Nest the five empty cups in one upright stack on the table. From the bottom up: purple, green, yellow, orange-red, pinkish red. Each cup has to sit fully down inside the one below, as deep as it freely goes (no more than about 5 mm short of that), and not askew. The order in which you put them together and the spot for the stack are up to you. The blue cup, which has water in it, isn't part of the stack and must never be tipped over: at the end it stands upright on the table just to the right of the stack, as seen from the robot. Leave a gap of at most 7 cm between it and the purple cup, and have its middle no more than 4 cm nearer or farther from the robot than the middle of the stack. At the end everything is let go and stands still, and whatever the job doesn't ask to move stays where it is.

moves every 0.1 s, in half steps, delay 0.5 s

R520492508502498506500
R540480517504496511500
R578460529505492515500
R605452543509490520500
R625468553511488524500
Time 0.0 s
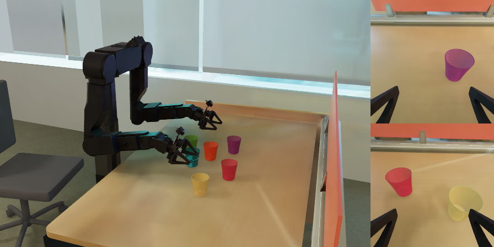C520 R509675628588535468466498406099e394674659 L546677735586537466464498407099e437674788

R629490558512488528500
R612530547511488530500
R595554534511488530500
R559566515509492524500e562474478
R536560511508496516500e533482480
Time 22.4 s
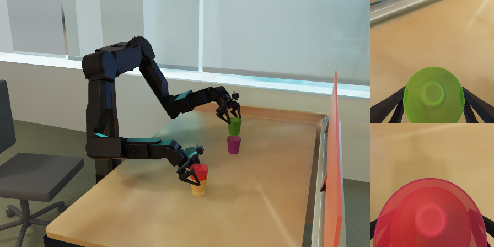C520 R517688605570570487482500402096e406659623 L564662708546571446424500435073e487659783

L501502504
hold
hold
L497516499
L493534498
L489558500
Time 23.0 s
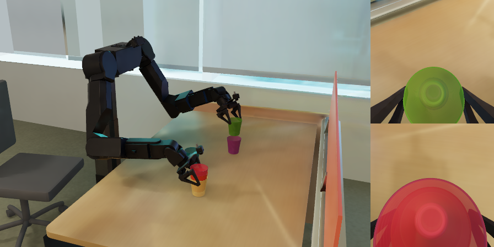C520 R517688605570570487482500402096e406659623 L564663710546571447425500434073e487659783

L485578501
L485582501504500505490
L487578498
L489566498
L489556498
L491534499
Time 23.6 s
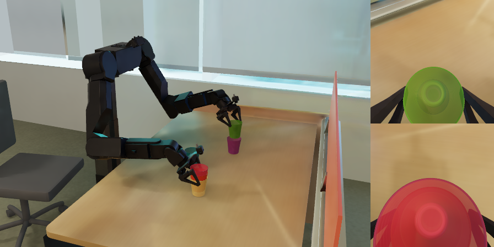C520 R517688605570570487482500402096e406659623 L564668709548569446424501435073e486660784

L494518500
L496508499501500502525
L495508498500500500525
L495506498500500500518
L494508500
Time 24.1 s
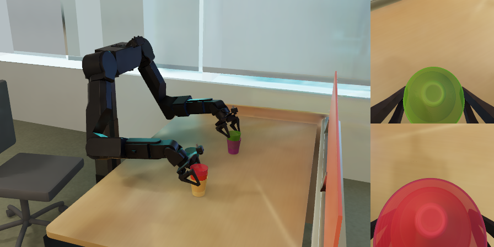C520 R517688605570570487482500402096e406659623 L563681709547570447425501434073e483662785

L493508498
L495508498
L497504497
L499512498
L503522501
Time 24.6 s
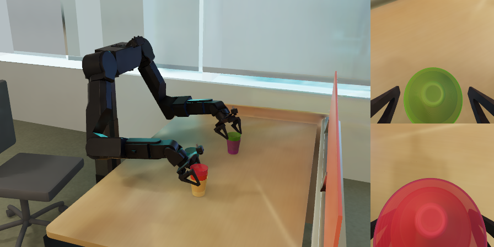C520 R517688605570570487482500402096e406659623 L563682709547570447424501434097e482662785

L504530505
L504530505
L501518504
L501508504
hold
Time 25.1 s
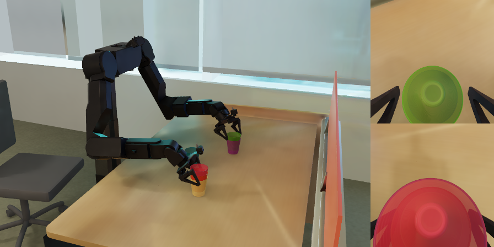C520 R517688605570570487482500402096e406659623 L563683709547570447424501435097e482662785

hold
L501502502500500500468
L501500502500500500468
L501500502500500500482
L501500502500500500493
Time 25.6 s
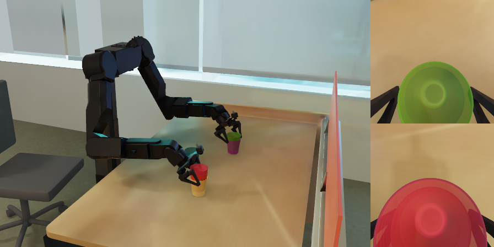C520 R517688605570570487482500402096e406659623 L564687709547571447425501434097e482662785

L500500500500500500493
L500500500500500500493
L496480499
L493458498
L468428488
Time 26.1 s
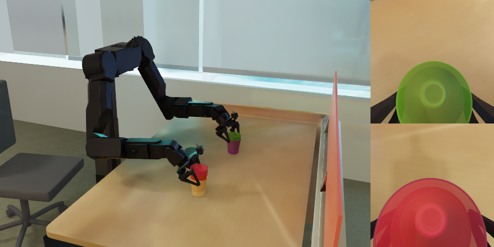C520 R517688605570570487482500402096e406659623 L564687709547570447424500434073e482662785

L450400478496500495490
L419396463493502492490
L400400453490502491490
L384422454491502493490
L377436453492504494490
L385456456494504494490
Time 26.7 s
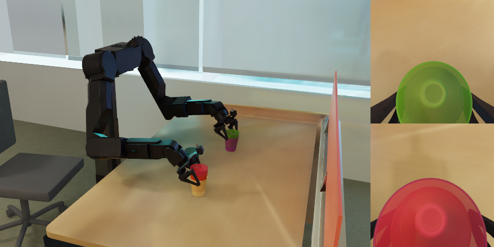C520 R517688605570570487482500402096e406659623 L559682710545574450425501434073e480663785

L397468460494502494490
L422480473494500496490
L443484478492502496490e470508498
L473484490495500498490e493502505
L490484497
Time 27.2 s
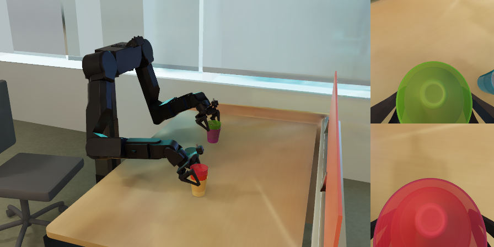C520 R517688605570570487482500402096e406659623 L534669702546573450425501434073e467670780

L502486506
L504486505
L502486506
L504486505
L504490505
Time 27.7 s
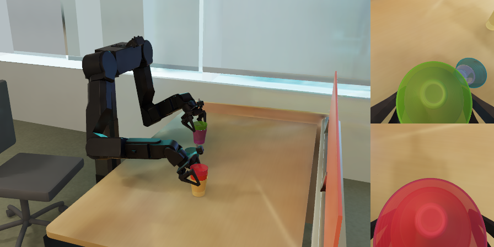C520 R517688605570570487482500402096e406659623 L519667695545572447425499434073e458673777

L503494503
L503494503
L501496502
hold
hold
hold
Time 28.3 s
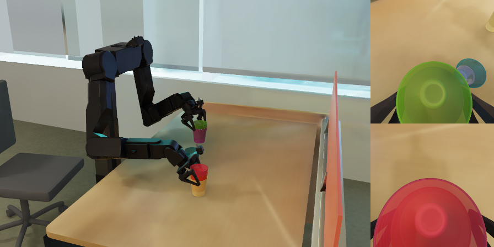C520 R517688605570570487482500402096e406659623 L519666696546571447425500434073e458673777

hold
L498520501
L496538501
L491568503
L493586505504500505490
L492594503506502506490
L492594503506502506490
L492580501505502507490
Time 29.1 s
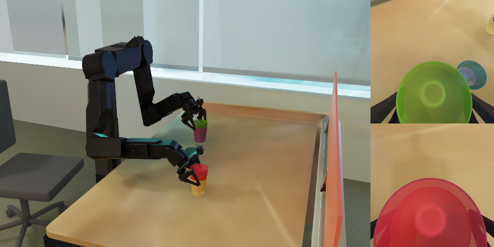C520 R517688605570570487482500402096e406659623 L520666696548569446425501434073e457673778

L490572501507502508490
L493546498504502505490
L493528498504500505490
L492520501
L490518497
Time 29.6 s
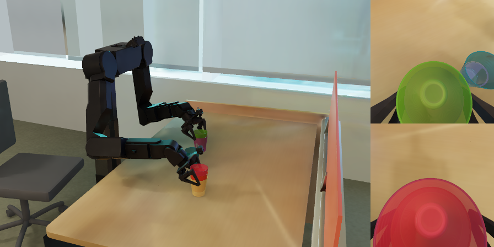C520 R517688605570570487482500402096e406659623 L520680697549568446425501434073e452673782

L490516497
L490516497
L495512498
L497508497
L497504499
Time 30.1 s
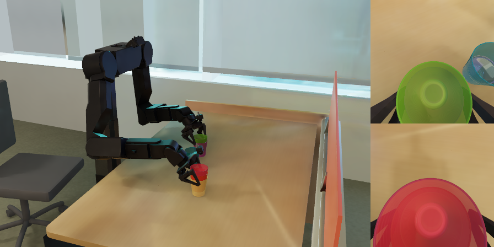C520 R517688605570570487482500402096e406659623 L520685697549569446425501434073e451673783

hold
hold
R500500500500500500469
R500500500500500500469
R500500500500500500482
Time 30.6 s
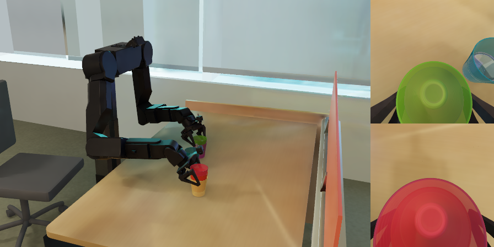C520 R517688605570570487482500402096e406659623 L519687697547570447425501434073e451673783

R500500500500500500492
R500500500500500500492
R500500500500500500492
R500478506500496500490 L500500500500502500528
R500456511500494500490 L500500500500502500528
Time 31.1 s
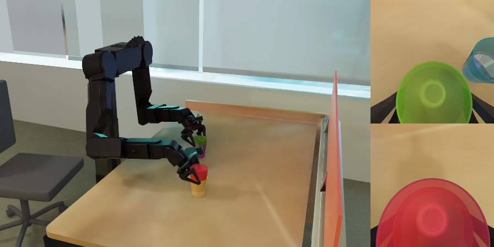C520 R517688605570570487482500402073e406659623 L519687697547570447425501434073e451673783

R505428545499488498490 L502500499500500500519
R511406579497482492490
R516410617499478490490 L491484512
R517426643501478491490 L483468523
R521438660503476490490 L474438545497502497500
R520438663503476490490 L472414565496506495500
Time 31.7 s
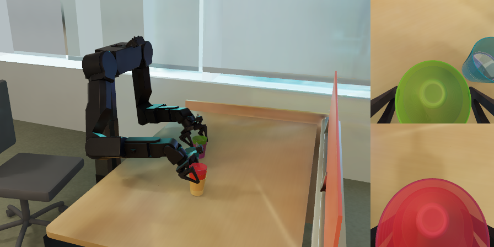C520 R515686606567573489484500401073e406659623 L519688697547570447425501434098e450673783

R514438652502478493490 L480402592497508491500
R512436653504476492490 L483402602496510489500
R515434654503476490490 L482428617499510490500
R517428649502478489490 L476454623499510490500
R515438654503478490490 L477478619504508492500
